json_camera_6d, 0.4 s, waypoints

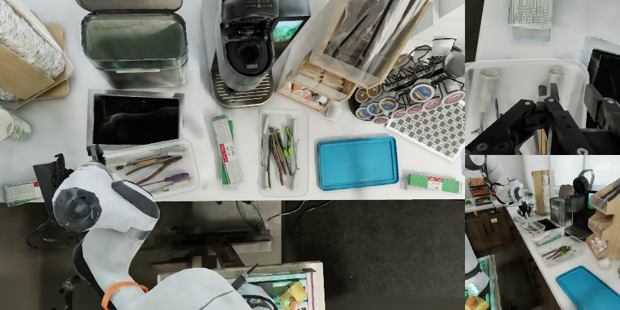R -347 30 751, -31 -16 94, -14 -97 -21, 34. Camera 891, 16 -6 -98
{"arm": {"position": [-0.347, 0.030, 0.751], "rotation": [-0.942, 0.192, -0.274, -0.137, -0.968, -0.209], "gripper": 0.034}}

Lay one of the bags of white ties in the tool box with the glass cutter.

{"arm": {"position": [-0.389, 0.053, 0.716], "rotation": [-0.809, 0.189, -0.557, -0.175, -0.981, -0.080], "gripper": 0.062}}
